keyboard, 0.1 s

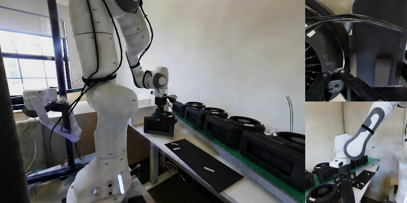R 50 287 774, -2 100 1, -25 0 -97, 78. Camera 381, 0 20 98, 100 -1 0

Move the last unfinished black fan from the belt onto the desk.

> a1 f2 s1 x13
